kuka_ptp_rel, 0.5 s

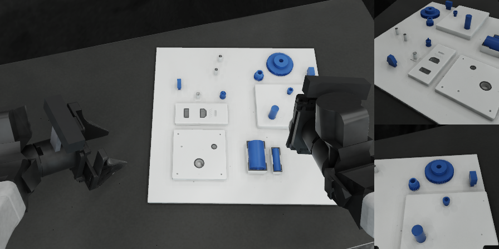R joints 0 87 52 -1 11 12, 412 -277 108, 79 -20 -58, -29 -96 -6, 25. L joints -6 120 87 -18 58 45, 471 76 90, 25 -88 -41, -96 -28 1, 73. Camera 169 6 763, 42 -11 -90, -27 -96 -1

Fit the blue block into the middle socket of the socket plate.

R: PTP_REL {A1 -7.09, A2 12.60, A3 15.30, A4 -5.77, A5 -5.08, A6 -5.10}
R: GRIP(31.7)
